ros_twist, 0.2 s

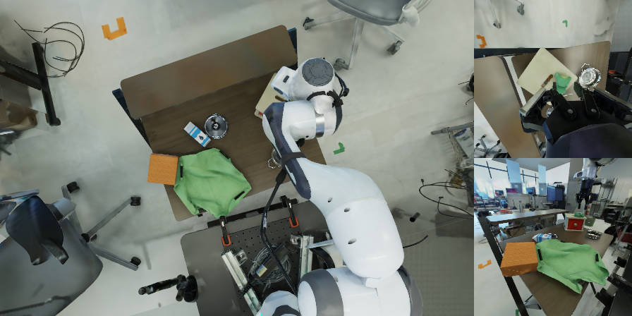R 683 -175 173, -1 -2 -100, -100 3 0, 50. Camera 501 54 1126, 6 -2 -100, -22 -98 0

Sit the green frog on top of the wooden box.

twist: {linear: {x: -0.094, y: 0.001, z: 0.173}, angular: {x: 0.00, y: 0.00, z: 0.00}}
gripper: {position: 0.050}
